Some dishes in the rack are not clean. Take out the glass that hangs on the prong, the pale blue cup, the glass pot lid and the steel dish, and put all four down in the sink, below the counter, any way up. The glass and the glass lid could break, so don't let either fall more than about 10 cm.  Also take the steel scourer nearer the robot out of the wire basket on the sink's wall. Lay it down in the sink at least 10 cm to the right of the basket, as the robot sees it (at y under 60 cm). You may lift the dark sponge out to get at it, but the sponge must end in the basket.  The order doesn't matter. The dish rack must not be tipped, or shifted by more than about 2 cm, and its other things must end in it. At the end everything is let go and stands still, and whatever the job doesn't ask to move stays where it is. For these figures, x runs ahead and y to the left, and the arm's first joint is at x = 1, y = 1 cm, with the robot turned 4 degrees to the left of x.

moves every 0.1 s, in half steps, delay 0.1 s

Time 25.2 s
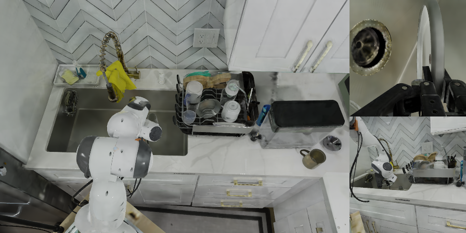C560 R436811426449565557460424551012e459679321

R455618573519480511490
R470598560515488509490
R481578547512494507490
R492552536508500504490
R496532530506502504490
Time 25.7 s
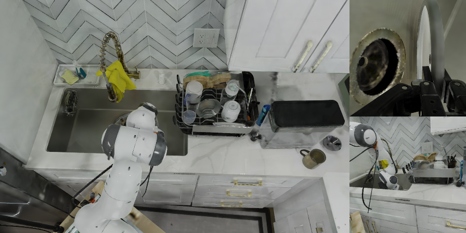C560 R430835433440558555458419541012e468697338

R496506526506502502490
R497498518
R497494512
R498494508
R500494508
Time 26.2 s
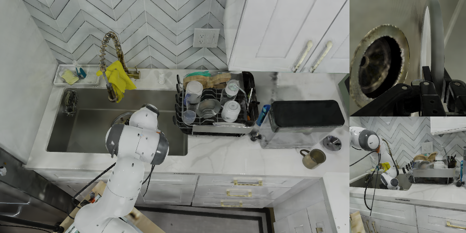C560 R429838435439556556459417539012e469702341

R500494508
R500494506
R500494502
R500494500
R500494498
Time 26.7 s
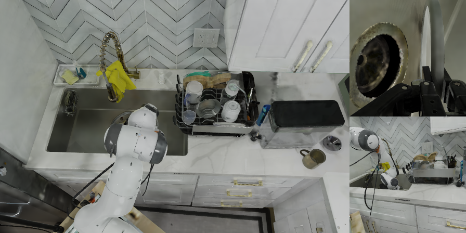C560 R429838436440556557459417538012e468702341

R500494498
R500494498
R500494498
R500494498
R500494498
R500494498
R500494496
R498494496
R498494496
R498494498
R498494500
R498496500
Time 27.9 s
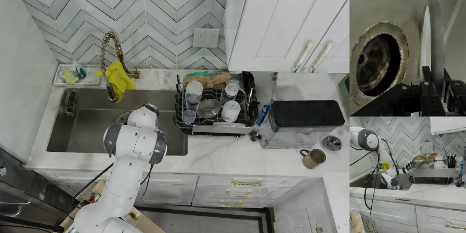C560 R430837436440556557459417538012e468702341

hold
hold
R498512500496500498517
R498522502494500494517
R502530498491500489531
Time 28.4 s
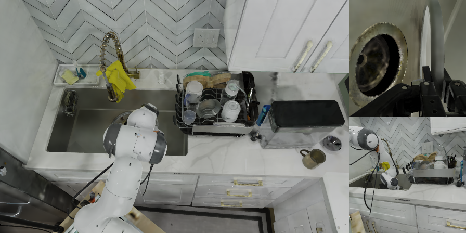C560 R429837436440557557459418539016e468701341

R508538495487500485523
R527522484483500483515
R542502473483500481506
R554458467485506481500
R560420464487512483500
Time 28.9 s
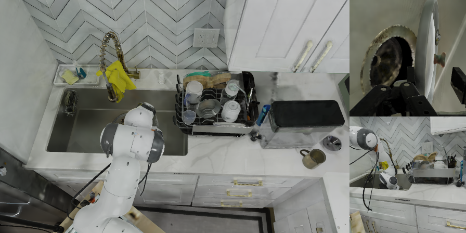C560 R432839434444564553455423545043e465699340

R556382463491518487500
R552358465493524492500
R550348463494528494500
R550346463496532494500
R548346463496534496500
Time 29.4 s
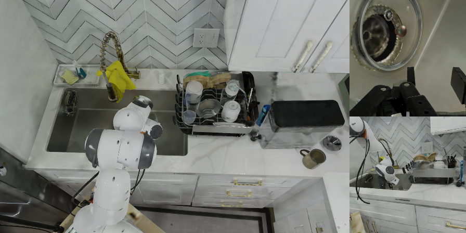C560 R441817431455568558459427555043e459683327

R548348463496534496500
R552350463496534496500
R556352463496532496500
R566358464496528496500
R572360464496526494500
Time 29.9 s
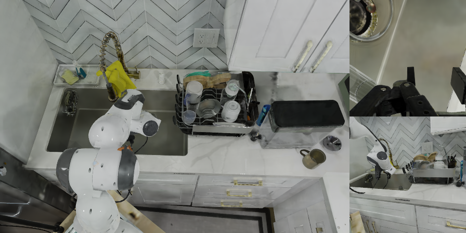C560 R450785427469568566474427563043e448668303

R582366463496522494500
R590372463496520494500
R601378462496518494500
R605386462496514496500
R614396463496508498500
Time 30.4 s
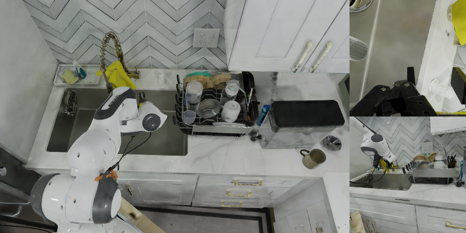C560 R464761423480569570482427566043e440664285

R620404463494504498500
R632416468494502498500
R640424475494502496500
R649438485
R657452492
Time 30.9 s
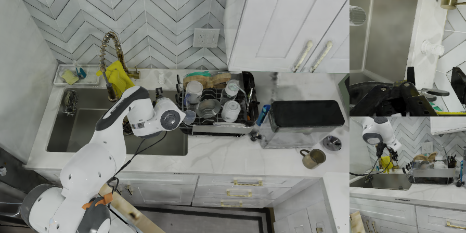C560 R486743415483569570486428568043e437663276

R664474498496498498500
R674492507494498498500
R680516513494496496500
R685534519494494494500
R683546521494492494500
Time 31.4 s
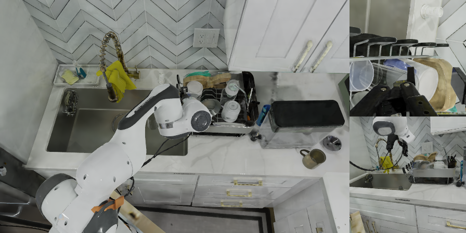C560 R512735411485569571489427568043e443663280

R681550523494490494500
R659548522494490494500
R641542523496490492500
R607536521496490492500
R581530517496490492500
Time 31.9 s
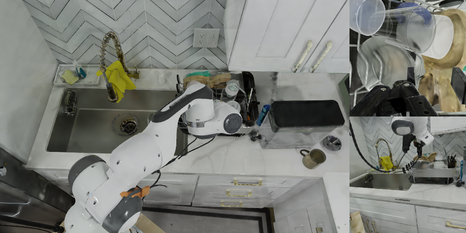C560 R538741412485569571490428568043e458666291

R557524516496490494500
R543522511494490494500
R536520508494492494500
R532522506495492492500
R530524504494492494500
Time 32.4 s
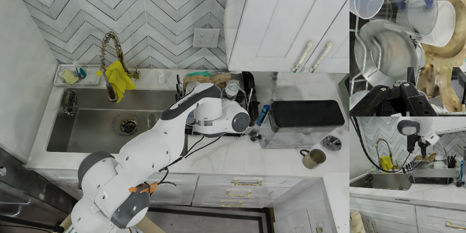C560 R542741413485569571489427568043e462667294

R530524504494492494500
R528522504496494494500
R522518505498496496500
R510510507
R500502506
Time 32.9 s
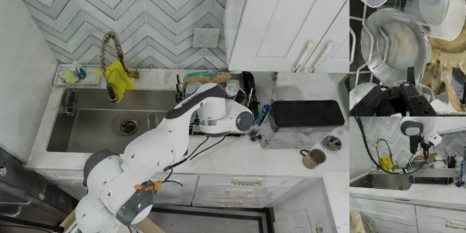C560 R546744413485571569485429569043e464668296

R494496504
R494494500
R494494496
R496496494
R496498494
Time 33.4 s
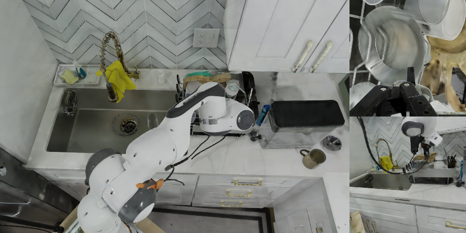C560 R546744414484571569484429569043e465669297

R496498494
R494498494
R494498496
R494500496
R494502496
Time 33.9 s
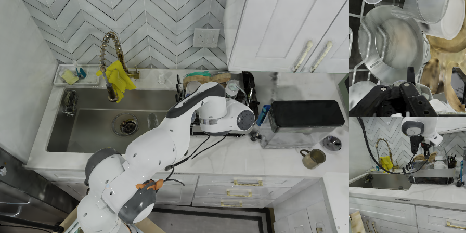C560 R546743414485571569484429569043e465669297

R494502496
R496502498
hold
hold
hold
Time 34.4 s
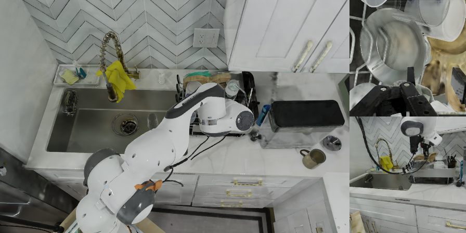C560 R545744413485571569485429569043e465668296

hold
R497510510
R493522520
R490540537
R491556556
R496566568
R499570574
